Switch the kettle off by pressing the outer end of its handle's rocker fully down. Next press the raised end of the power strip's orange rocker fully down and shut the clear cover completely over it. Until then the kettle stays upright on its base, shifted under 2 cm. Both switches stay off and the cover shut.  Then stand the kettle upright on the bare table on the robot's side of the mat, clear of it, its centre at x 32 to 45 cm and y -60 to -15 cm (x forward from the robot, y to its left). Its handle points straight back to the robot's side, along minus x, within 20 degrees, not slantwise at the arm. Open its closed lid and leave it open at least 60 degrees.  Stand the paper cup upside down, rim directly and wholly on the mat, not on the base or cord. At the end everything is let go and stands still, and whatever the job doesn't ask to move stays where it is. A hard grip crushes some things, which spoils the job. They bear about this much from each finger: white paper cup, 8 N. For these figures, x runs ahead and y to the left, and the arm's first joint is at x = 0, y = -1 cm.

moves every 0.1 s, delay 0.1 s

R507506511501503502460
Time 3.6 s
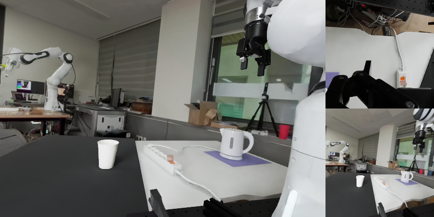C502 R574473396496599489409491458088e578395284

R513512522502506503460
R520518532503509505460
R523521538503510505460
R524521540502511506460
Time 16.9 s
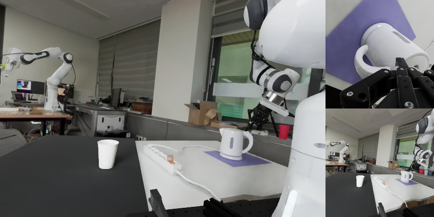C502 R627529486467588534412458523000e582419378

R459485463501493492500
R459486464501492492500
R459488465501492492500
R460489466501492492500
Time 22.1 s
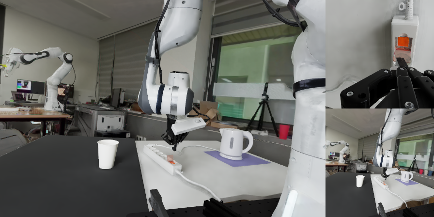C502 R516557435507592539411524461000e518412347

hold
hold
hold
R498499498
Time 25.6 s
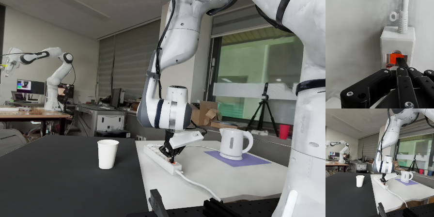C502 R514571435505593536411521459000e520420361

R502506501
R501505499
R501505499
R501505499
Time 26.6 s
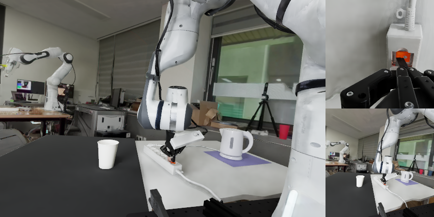C502 R516570437507592539412524460000e520420360

R498464496490496509500
R495467501488495510500
R490474508488494511500
R484481515488493511500
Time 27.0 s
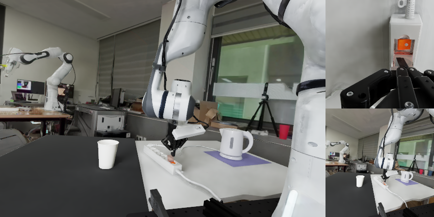C502 R515564439501594533411515458000e526415360

R481489517490493510500
R481495516491494509500
R485502509494495506500
R488509503495495504500
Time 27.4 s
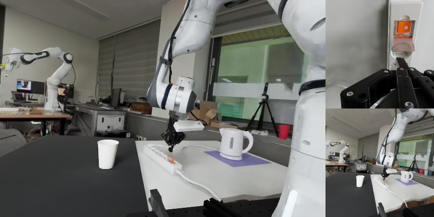C502 R512562445491596526411504454000e533413364

R492513497496496503500
R494515494497496502500
R499510491498497502500
R502505490499497502500
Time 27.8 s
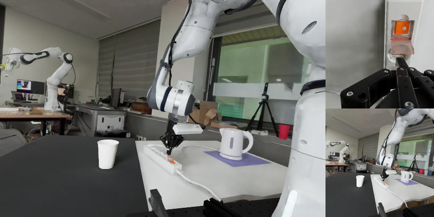C502 R510567445489597523412501452000e535416368

R505500487
R508497483
R510495479
R511495477
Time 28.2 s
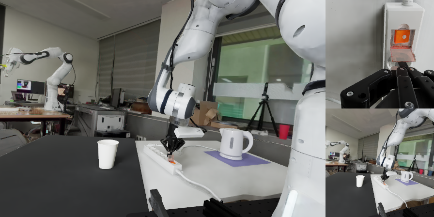C502 R511569443488597522412500452000e537417371

R509493481
R508493483
R508494483
R507494485
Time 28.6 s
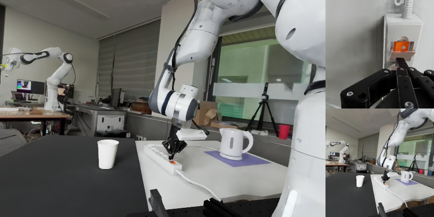C502 R513571440487597522412499452000e540417372

R506495487
R505496489
R505498489
R505500489
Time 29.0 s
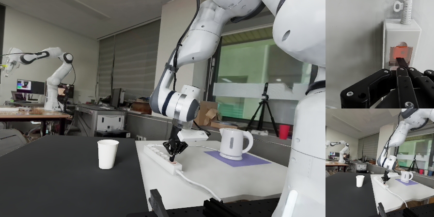C502 R514571438487597522412499452000e542417373

R505502489
R505503489
R505503489
R505503489
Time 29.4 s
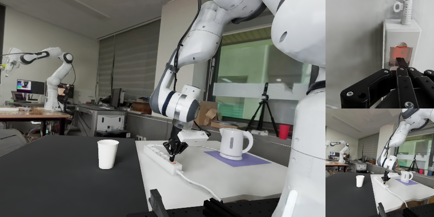C502 R514571438487596523412499452000e543417373

R505503489
R505503489
R505503489
R505503489
R505503489
R505503489
R506489490
R506474490
R514466494499497499540
R518458496499496500540
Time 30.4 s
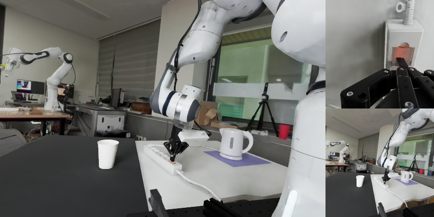C502 R515570439487596524412500452001e544416373

R526458500499494501540
R535462503499492502540
R541468506499491503540
R544472507499490503540
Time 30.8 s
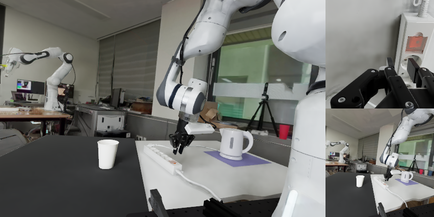C502 R522562443487596525413502450032e547411369

R543473508499490503532
R540473508499490503523
R536473508500489504515
R534472509500489504506
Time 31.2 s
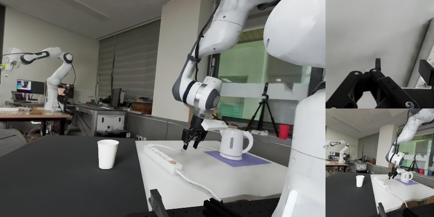C502 R537558448484595525416501445065e558408369

R533472512500489504500
R534472514500489504500
R533473514501489504500
R534473514501489504500
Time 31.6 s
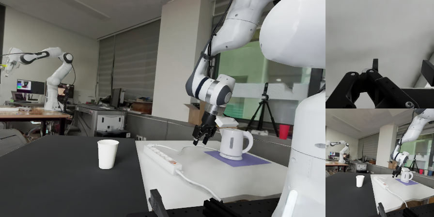C502 R550553454480595525420499440068e566406367

R534473514501489504500
R533473515501489504500
R533473515501490504500
R534473516501490504500
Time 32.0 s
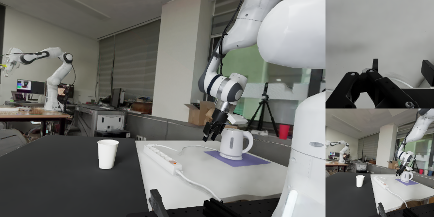C502 R562548460477594526424499435068e573405366

R534474516501489504500
R534474516501489504500
R534475517501489503500
R534477517501489503500
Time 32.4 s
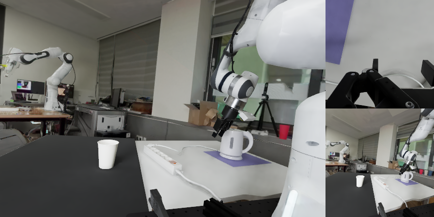C502 R575543466473593526428498431068e578406365

R533478518501489504500
R533480519501489504500
R534481520501489504500
R534482521501489504500
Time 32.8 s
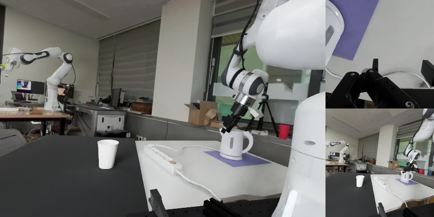C502 R587538471470592526433499426068e583407365

R534484522502489504500
R534486522502489504500
R534488523502489504500
R534489523501488505500
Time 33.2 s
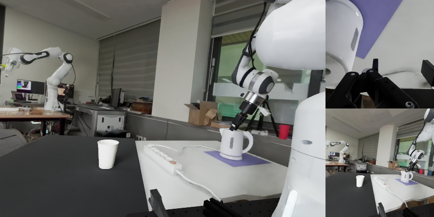C502 R600534477466591526437499422068e589411368

R535491524502488505500
R536492525502488504500
R536493526502488504500
R535494526502488504500
